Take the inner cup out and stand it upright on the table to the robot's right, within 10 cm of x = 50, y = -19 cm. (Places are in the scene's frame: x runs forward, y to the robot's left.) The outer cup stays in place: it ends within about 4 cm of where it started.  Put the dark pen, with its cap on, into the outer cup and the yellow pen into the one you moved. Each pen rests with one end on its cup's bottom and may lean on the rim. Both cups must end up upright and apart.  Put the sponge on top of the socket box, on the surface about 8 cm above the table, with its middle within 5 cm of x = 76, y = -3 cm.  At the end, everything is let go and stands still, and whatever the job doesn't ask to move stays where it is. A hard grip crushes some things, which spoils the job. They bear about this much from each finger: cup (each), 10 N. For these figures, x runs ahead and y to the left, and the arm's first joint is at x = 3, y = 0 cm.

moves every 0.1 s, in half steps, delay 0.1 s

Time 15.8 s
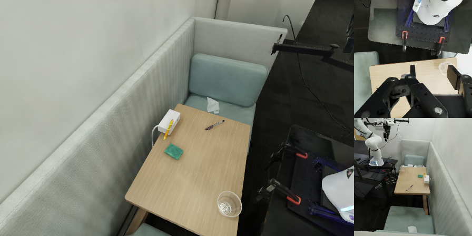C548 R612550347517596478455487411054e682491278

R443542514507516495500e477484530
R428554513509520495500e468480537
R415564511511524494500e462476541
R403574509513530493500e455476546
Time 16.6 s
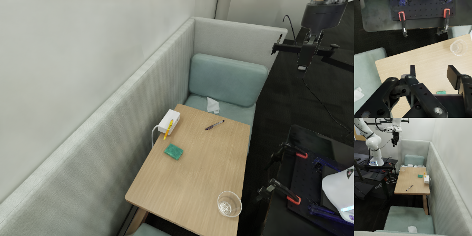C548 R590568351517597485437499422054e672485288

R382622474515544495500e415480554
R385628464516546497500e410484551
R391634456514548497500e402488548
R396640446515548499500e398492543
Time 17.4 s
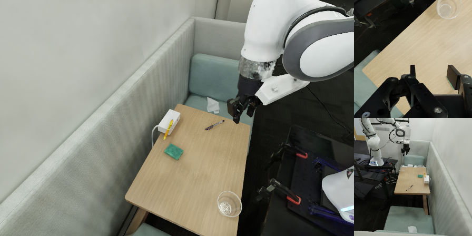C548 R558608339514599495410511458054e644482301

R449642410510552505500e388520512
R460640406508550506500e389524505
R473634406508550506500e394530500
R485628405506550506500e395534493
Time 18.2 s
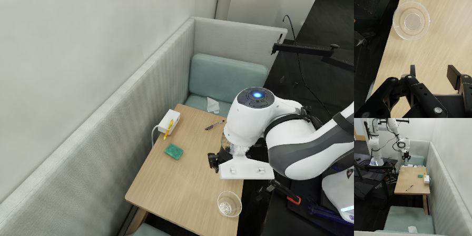C548 R550647311507600500400507504054e613490301

R525584434503540508500e429540472
R527574439502538506500e437540472
R529564443502534506500e445538471
R529554449502532506500e454534472
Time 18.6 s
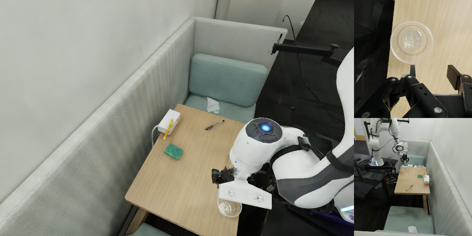C548 R554660301504600500403504523054e603496298

R527544456501528504500e461530474
R523536464499522504500e469524479
R518526472499518504500e477518483
R512516481501514502500e487512488
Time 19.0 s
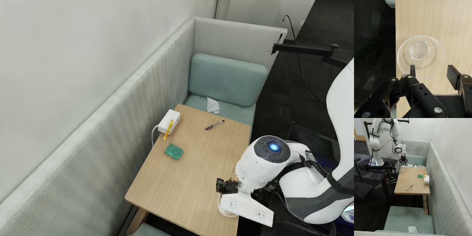C548 R557667295502600500406502534054e597500295

R508506487501510502500e495506491
R505500490501506502500
R502498495
R503496497
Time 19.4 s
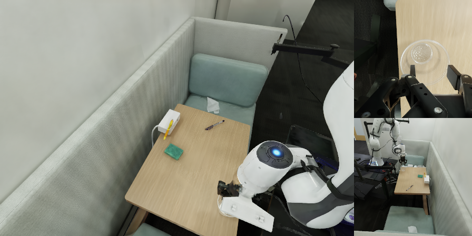C548 R558669294501600500407501538054e595502294

R503498497
R504498499
R504498499
R504498501
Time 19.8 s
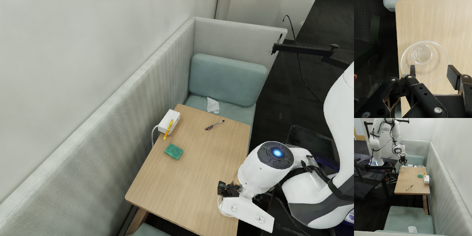C548 R558669293501600500408501538054e595502293

hold
hold
hold
hold
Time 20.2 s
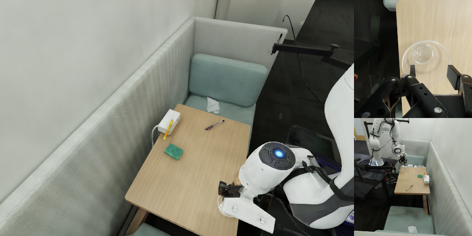C548 R559669293501600501408500539054e595502293

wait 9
R501516502
R503534503
R504566505
R506594506
R502600506
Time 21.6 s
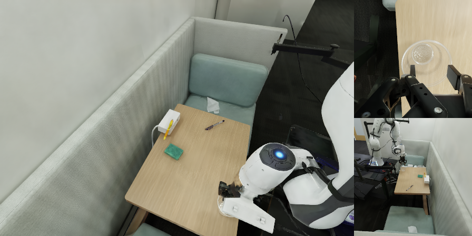C548 R559671294500600501408500539054e593504293

R497594503
R491578503
R490562501
R489550500
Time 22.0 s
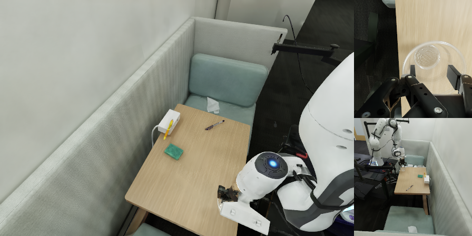C548 R561681294500600502408500538054e585513292

R491544499
R493534498
R493528498
R494524496
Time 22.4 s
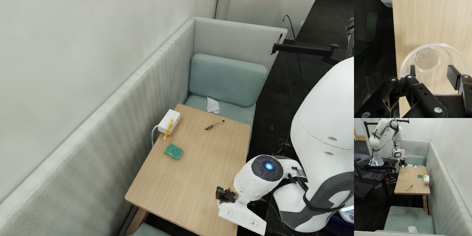C548 R560685295500600502408500538054e582516291

R494522496
R496520495
R497520497
R497518497
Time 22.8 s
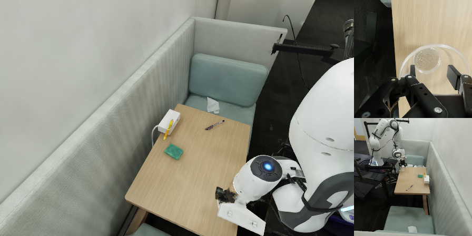C548 R560685294500600502408500538054e582517292

R497516497
R497514499
R497512499
R497512499
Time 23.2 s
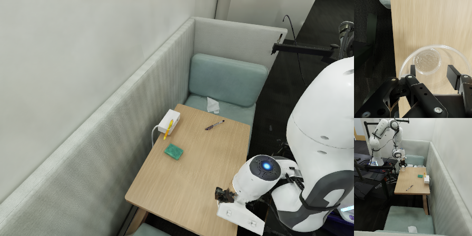C548 R560686294500600501408500539054e582517293

R508494499
R518478498
R519440500
R519402500
R516376498
R519364500
R522380501
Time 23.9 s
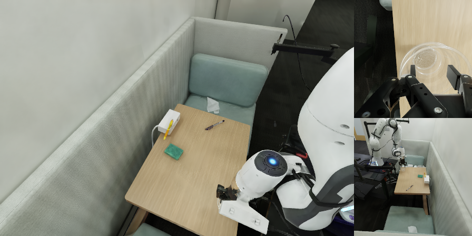C548 R559678294499600500408499539054e587510294

R526404501
R528436501
R528460501502498495500
R526476501502498495500
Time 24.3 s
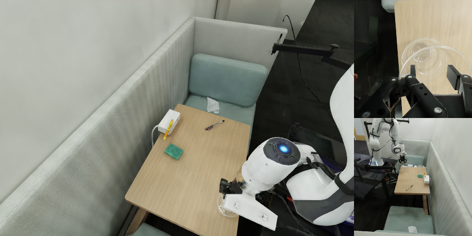C548 R559666294498600500408499540054e597500294

R522484501502498495500
R520486501
R517486500
R515484499
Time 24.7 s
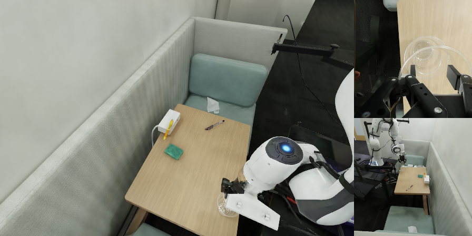C548 R560665294500600500408499539054e599498294

R510486499
R506490500
R503496501
hold
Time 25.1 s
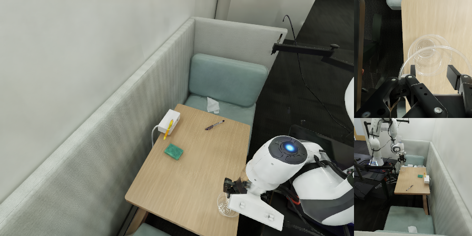C548 R562663294501600501408500539054e601497293

hold
R498504501
R498504501
R498504501
R498504501
R498504501
R497504499
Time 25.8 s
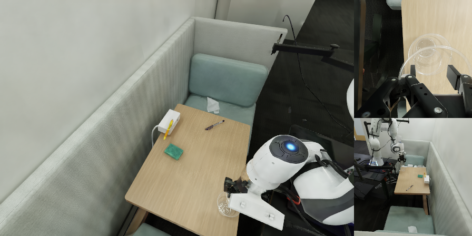C548 R562663294501600501408500539054e602496293

R497504499
R497504499
R497504499
R497504499
R497504499
R496504499
R496502499
R496502499
hold
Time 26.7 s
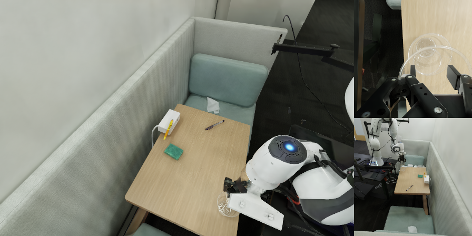C548 R562664294501600501408500539054e601497293

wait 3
R500486500
R501472504
R501468527
R506466553
R512476600499508498500
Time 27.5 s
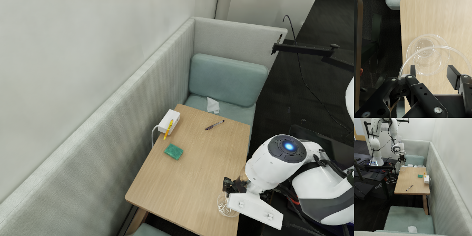C548 R561663295500600501408500539054e602496294

R519486638499514498500
R524500663499522498500
R524508670497528499500
R520518669498530501500
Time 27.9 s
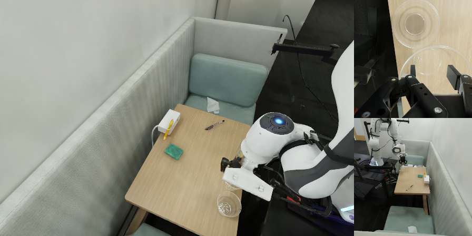C548 R563662315501600501411500546054e603496304

R513528667498532501500
R510538666497532499500
R509546662497532499500
R507552663497532499500
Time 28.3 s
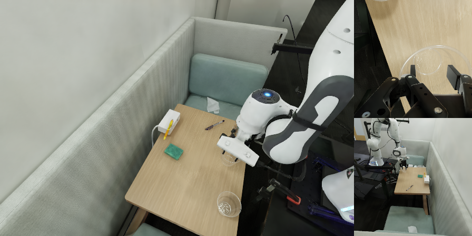C548 R565665341500600501420499560054e604499318

R507556663497532499500
R507564657497528499500
R505570651496522499500
R503576622496514499500
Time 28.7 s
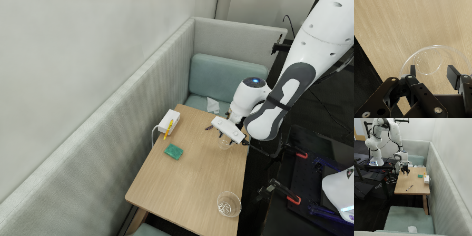C548 R567671366500600502431499572054e603507333

R501582597496508499500
R499574558
R495566527
R495550510
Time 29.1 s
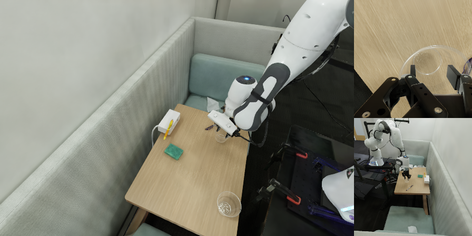C548 R568681380500600501434500575054e601517343

R496536506
R498520507
R501510508
R501504508
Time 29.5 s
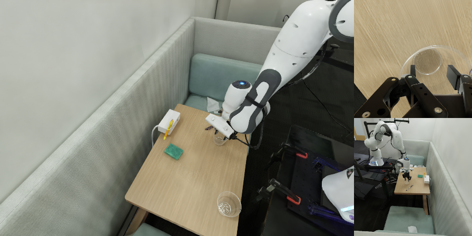C548 R567687380501600500434501575054e599522346

R503502508
R503502508
R502502506
R504502505500500500478
R503502503500500500478
